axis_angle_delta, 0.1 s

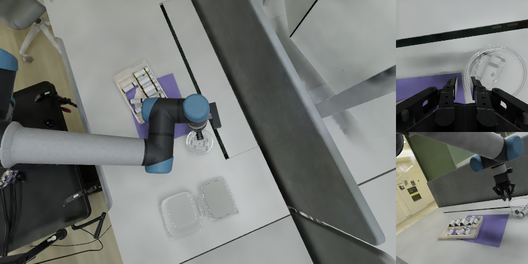R 732 -190 110, 0 0 -100, -18 -98 0, 23. Camera 677 -336 887, 6 16 -99, 92 -39 0

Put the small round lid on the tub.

position: -0.6 -0.3 3.8; rotation: -0.41 -0.91 -0.03 0.1; gripper: 6.4
